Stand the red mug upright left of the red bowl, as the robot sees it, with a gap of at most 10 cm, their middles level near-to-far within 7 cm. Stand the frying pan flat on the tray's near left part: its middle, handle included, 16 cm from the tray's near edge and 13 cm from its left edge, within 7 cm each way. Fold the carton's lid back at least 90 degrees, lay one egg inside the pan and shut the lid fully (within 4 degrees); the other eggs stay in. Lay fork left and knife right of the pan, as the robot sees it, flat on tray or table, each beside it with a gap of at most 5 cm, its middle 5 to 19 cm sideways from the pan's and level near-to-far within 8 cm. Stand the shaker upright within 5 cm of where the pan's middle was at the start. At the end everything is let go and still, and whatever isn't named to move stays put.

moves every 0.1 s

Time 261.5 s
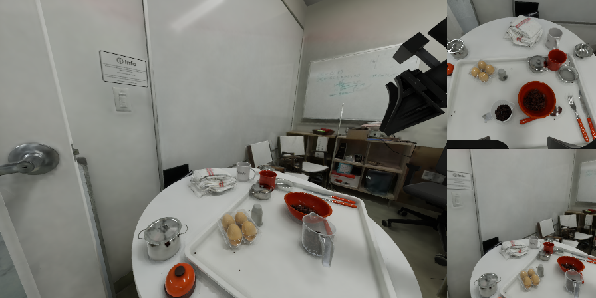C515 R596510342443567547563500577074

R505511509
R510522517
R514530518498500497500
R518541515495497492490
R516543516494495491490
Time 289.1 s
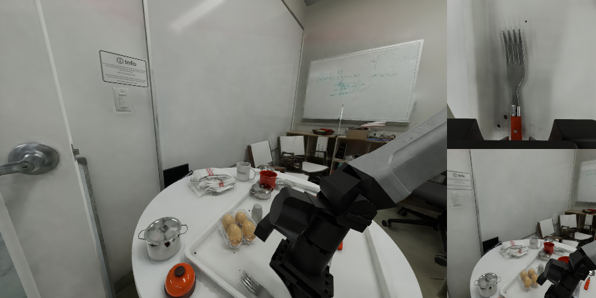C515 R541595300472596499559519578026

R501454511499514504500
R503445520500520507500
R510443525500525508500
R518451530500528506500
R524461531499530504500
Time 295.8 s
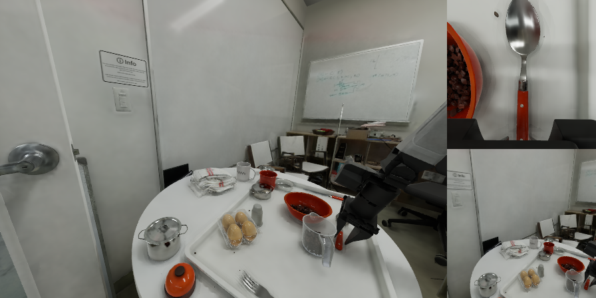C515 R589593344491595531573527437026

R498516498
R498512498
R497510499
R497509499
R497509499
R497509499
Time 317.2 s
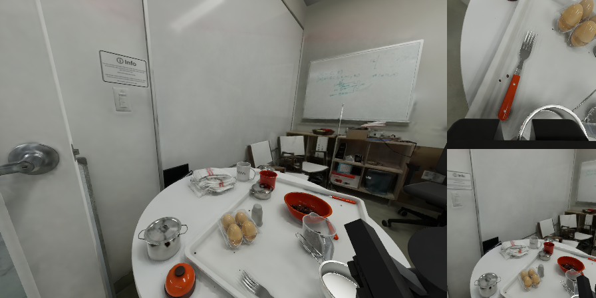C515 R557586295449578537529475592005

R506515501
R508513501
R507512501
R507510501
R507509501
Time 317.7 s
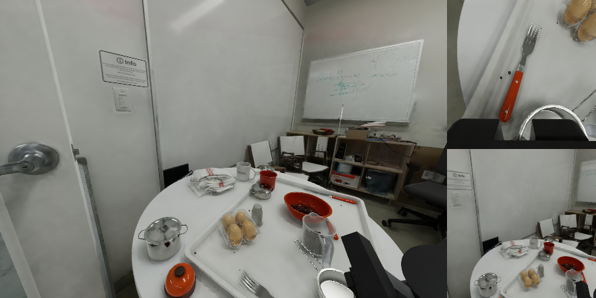C515 R557591295449578537529475592005

R507508501
R506506501
R506506501
R507507501
R506508501
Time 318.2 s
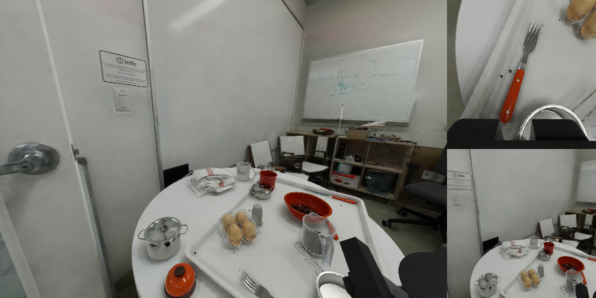C515 R557593295449578537529475592005

R507507501
R507505501
R506502501
R506501501
R505501501
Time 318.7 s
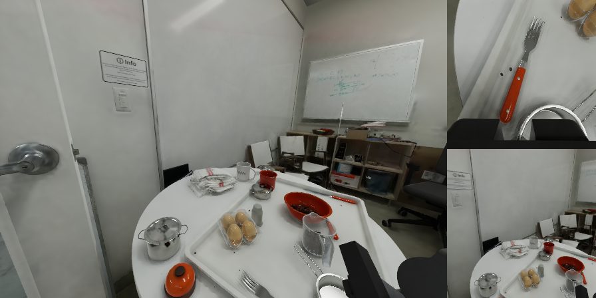C515 R557594295449578537529475592005

R506501501
R505500501
R503499500
R503499499
R502499499
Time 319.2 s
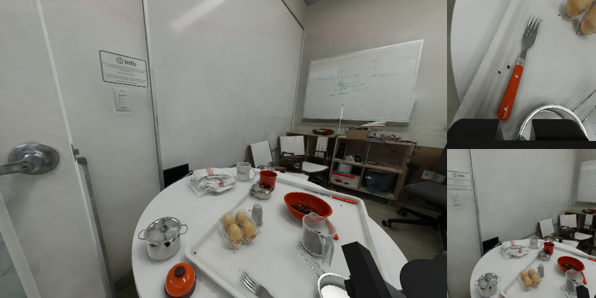C515 R558595295450577539530474592005

R502499499
R501499499
hold
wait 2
R500499499500500500517
R499499499500500500517
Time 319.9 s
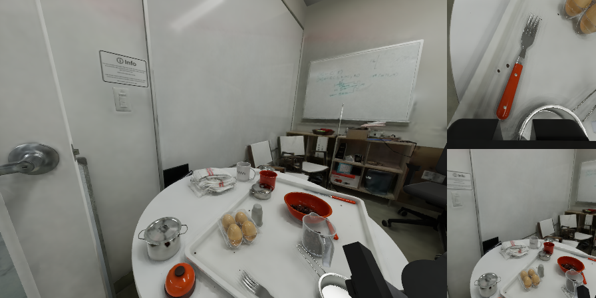C515 R559595295450578539530474592015

R499499499500500500515
R496497498
R495497498
R495497499
R495497500
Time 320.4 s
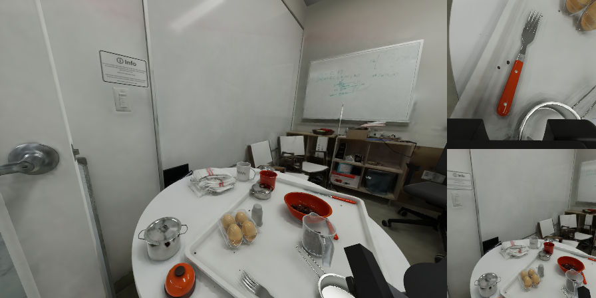C515 R560595295451578539530473592020

R494491498
R493484497
R489471493499500503500
R483458491499500506500
R476453506498501511509
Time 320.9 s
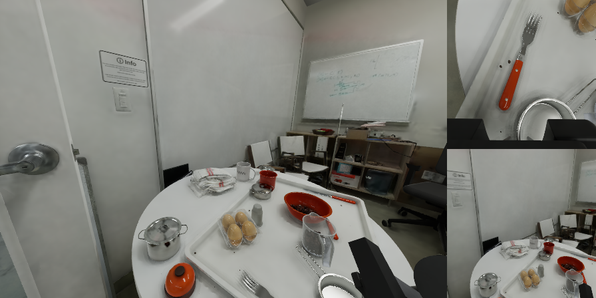C515 R560589293452579538529473592023

R474454522497503513509
R478469536497503511511
R481482546497502509505
R484490546498500507500
R486492543498498507506
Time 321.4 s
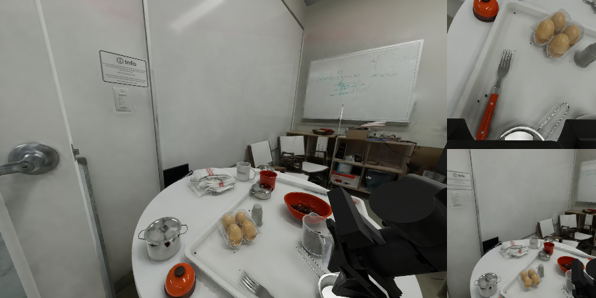C515 R553579308444573538538482591037

R486493542498498507506
R487494542498497506500
R488495543498498505506
R485495544498498506506
R484497544498497507500
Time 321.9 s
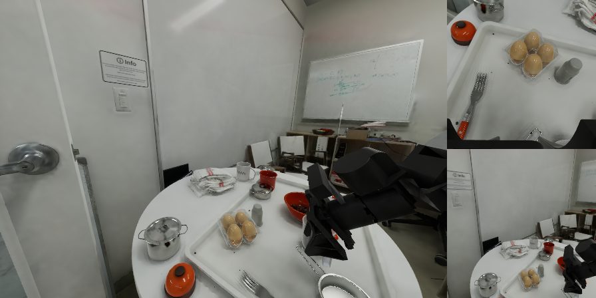C515 R548575325437568538542489590050

R486502543498497506500
R489507543498497504500
R489507542498498504500
R487505543498498505500
R487503543498498506500
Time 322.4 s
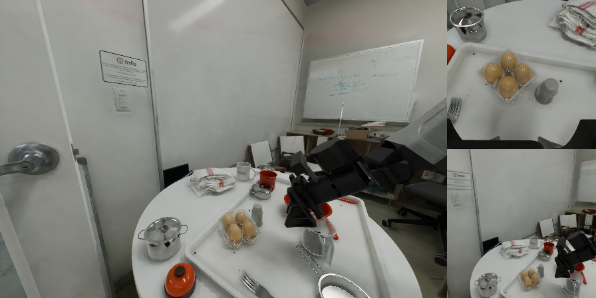C515 R544573343432564537544495590049

R488504540498498505500
R491506530499498504500
R493507525499497502500
R494509521499497501500
R495509522
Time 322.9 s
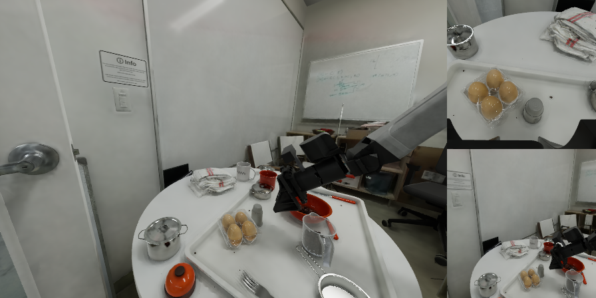C515 R540571354428560535544500590049

R498510521
R499512517
R499512515
R500513514
R501512515
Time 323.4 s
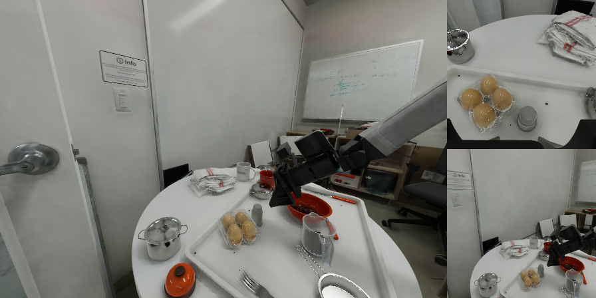C515 R539570358427559535543500590049

R501513516500500499500
R501513515
R502513511
R502513509
R502512507
R502512507
R502512508
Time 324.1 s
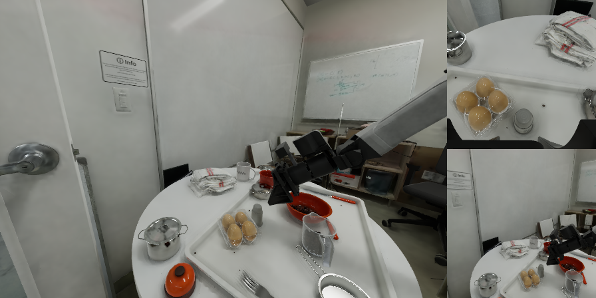C515 R538571360427559535543501590049

R502512507
R503511506
R502506504
R499501502
R498498501
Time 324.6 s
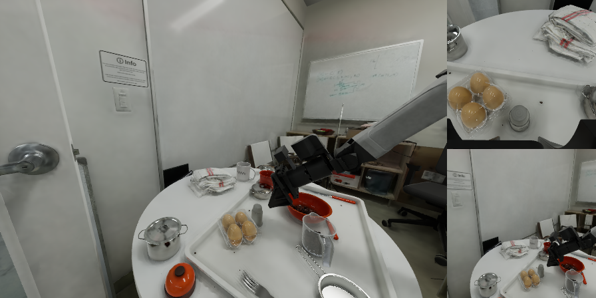C515 R539574362428561534543500590049

R498498501
hold
hold
R493505503
R486510506
R482516507
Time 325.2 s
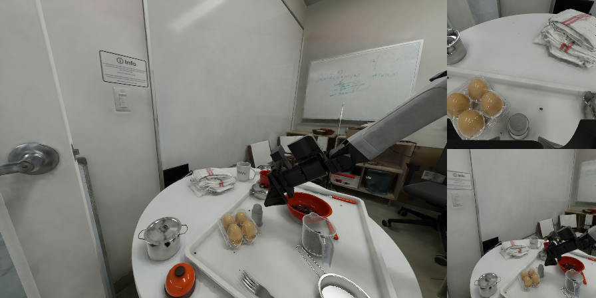C515 R536575364427559535543500590049

R484518505
R489514502
R492513499
R493511498
R493512497
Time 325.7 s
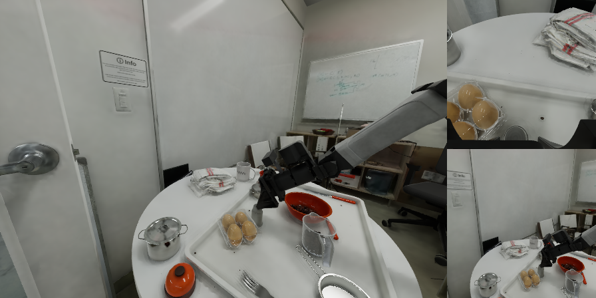C515 R531580367427559535543500590049

R495513497
R496512497
R497511497
R496510497
R496510497
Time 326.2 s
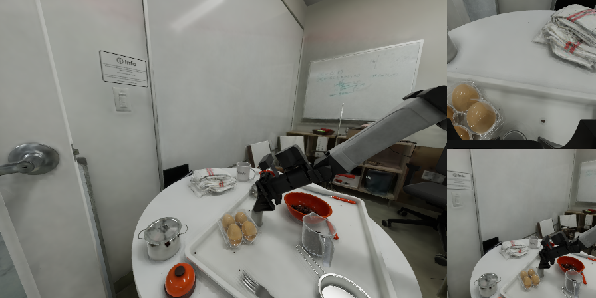C515 R529583368427559535543500590049

R498508496
R500506495
R500504494
R500503495
R500503495
R500503495
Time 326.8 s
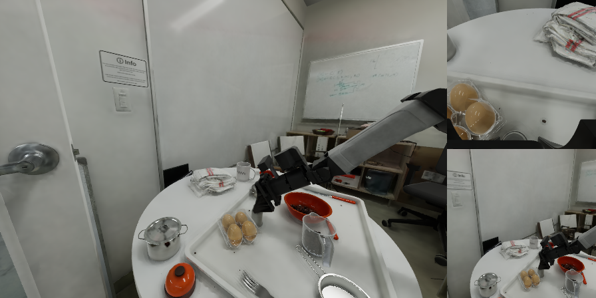C515 R529584368427559535543500590049

R499503495
R500502497
R501502499
R502502501
R502501502
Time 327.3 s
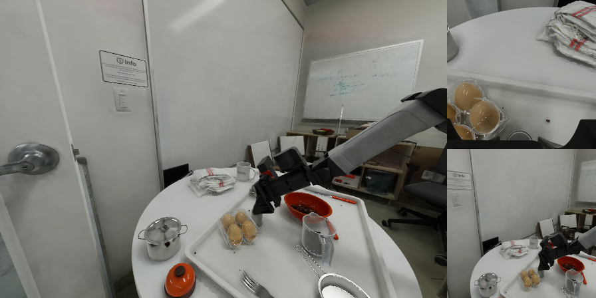C515 R528584367427560534543500590049

R502501501
hold
hold
R501501501500500500471
R501501501500500500471
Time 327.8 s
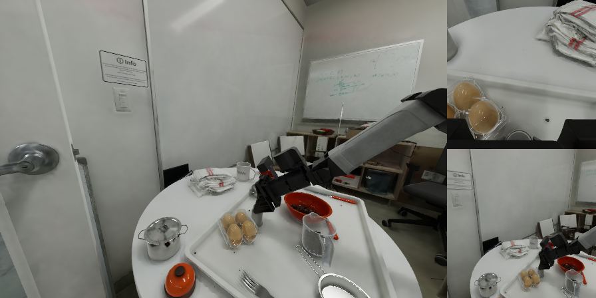C515 R529584367428560535543500590034

R501501500500500500485
R500501500500499500488
R500501500500499500488
R500501499500499500488
R499494499
R498487500
R501474506
R504461512
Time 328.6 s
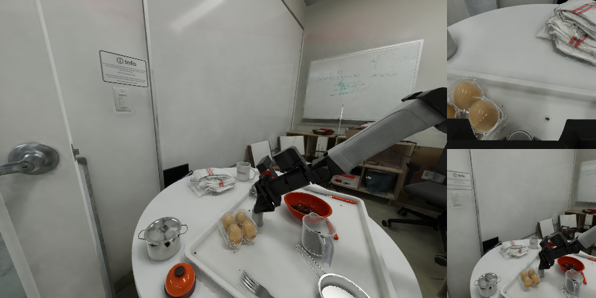C515 R529584367429562534543500590033

R513447526501501502490
R520433542503502504490
R512434540505502507490
R510423543507501509490
R512420541506499508490
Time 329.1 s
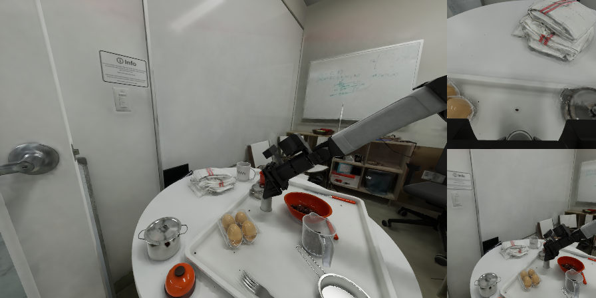C515 R540576378435567536549501587033

R506432528505497507490
R510430536506498508490
R518430541506499507490
R521433543506499506490
R521435545507500507490
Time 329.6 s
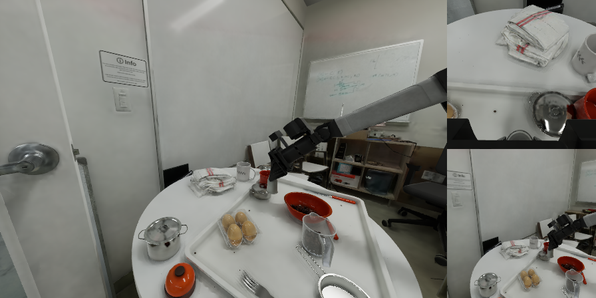C515 R549564392435567537551502586033

R519437543507499507490
R510447527506497507490
R510455527506497506490
R515464528505497505490
R519466535505498505490
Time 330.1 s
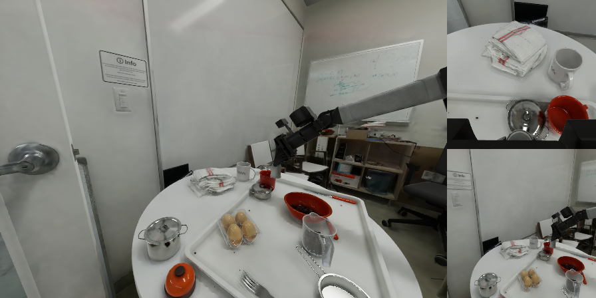C515 R555553404434563540553501585033

R517474530504499504490
R519487529503499502490
R519496527
R522499531501498500490
R518496526
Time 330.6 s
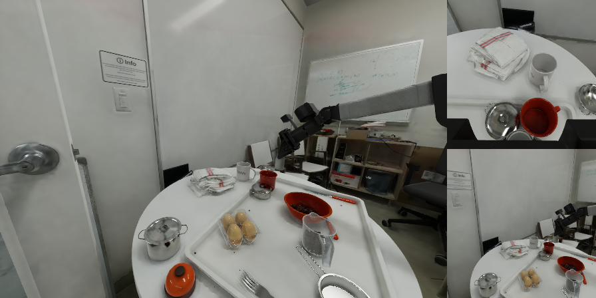C515 R564551417434562543555501584033

R520493529502499502490
R519492530502498502490
R521494534503498502490
R517496526503498502490
R517506523503499502490
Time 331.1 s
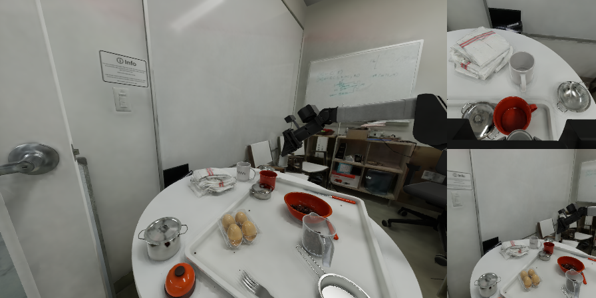C515 R573552428435562545557500582033

R515514522
R515521524502498502490
R513530518501499501490
R510536511
R505537506501500501490
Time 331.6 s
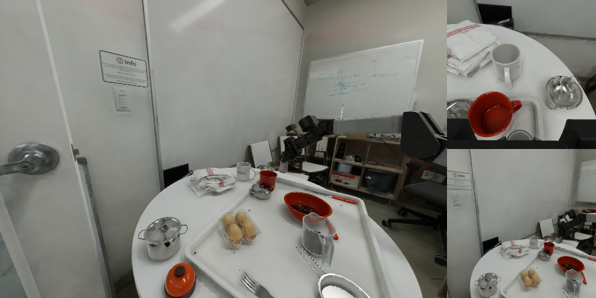C515 R577564436435560547558499581033

R502527498
R503523496
R500514501
R500511501
R501514499
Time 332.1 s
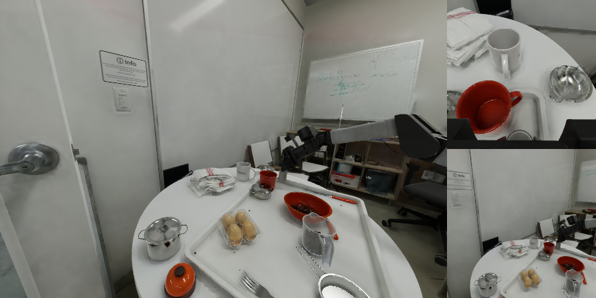C515 R577574436435560547558499581033

R502518499
R502518497
R502519497
R502518497
R502515497
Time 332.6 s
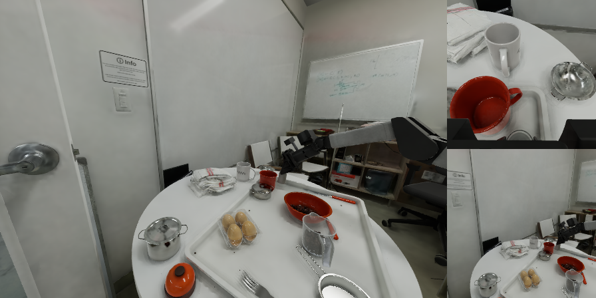C515 R577579436435560547558499581033

R502513497
R502513498
R502513498
R502514498
R502512498
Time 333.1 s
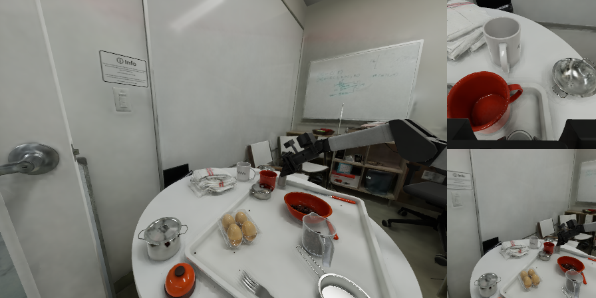C515 R577582436435560547558499581033

R502511498
R502509498
R502509497
R502508498
R502506498
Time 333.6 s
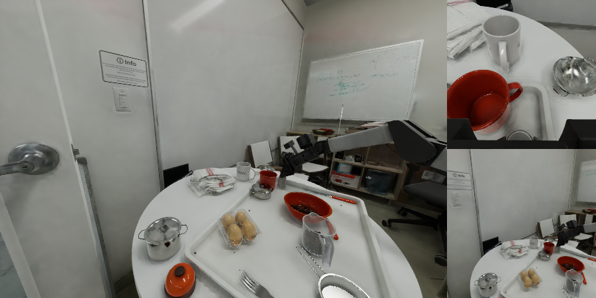C515 R577583436435560547558499581033

R502506498
R502505498
R502505498
R501503499
hold
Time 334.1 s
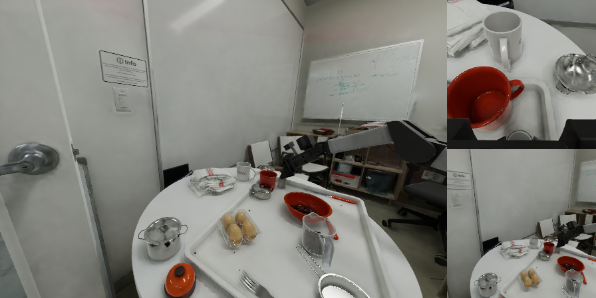C515 R577584435435560546558500581033

hold
hold
hold
hold
hold
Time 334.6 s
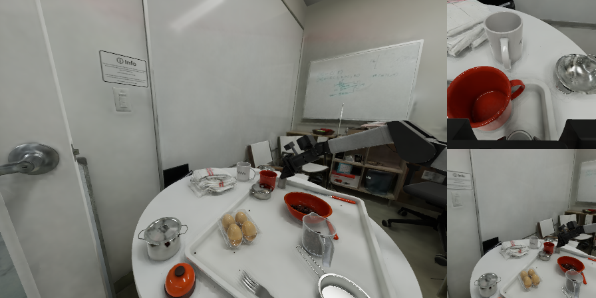C515 R577584435435560546558501582033

R501500501500501500514
R501500501500501500514
R501500501500501500512
hold
R499496501
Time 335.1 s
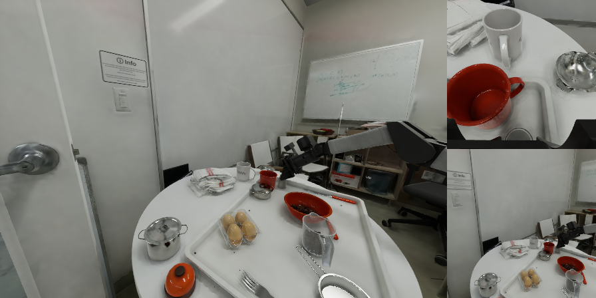C515 R578586435435561545558501582046

R499496501
R499496501
R499489502
R499482502
R499467503500501498500
R498451505501501496500
R509455503503501494492
R521474495502501491492
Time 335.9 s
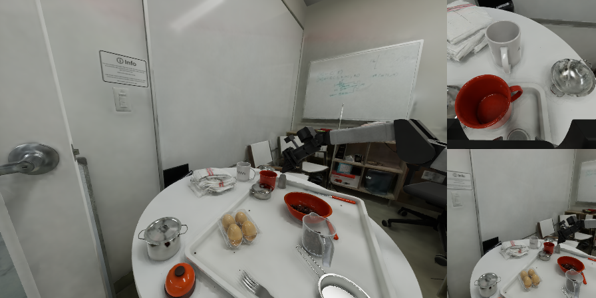C515 R579576434438565544558501581037

R534496481497501486500
R540496481498501486496
R543486484500501486492
R542478487502501487500
R528472496505500491500
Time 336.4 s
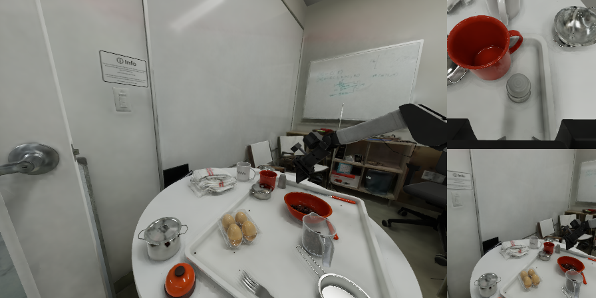C515 R595584424452579537559499580032

R527475494504500491493
R531481488502500489495
R537486483500500487500
R530484490501500490500
R532483490502500490500
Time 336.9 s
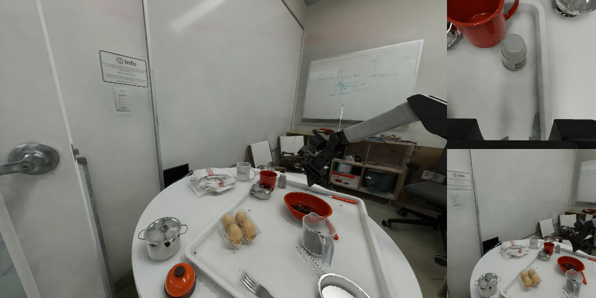C515 R606586417463586534559494580026

R534483487502500489500
R538484484501500487500
R529482492502500490500
R531483491501500490500
R534485487500500489500
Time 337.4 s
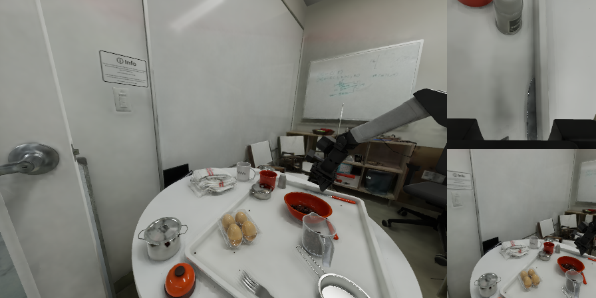C515 R618589410475592530559490580026

R537486483500500488500
R531485488501499490500
R526484491502499492500
R522482494503499494500
R520482495503499496500
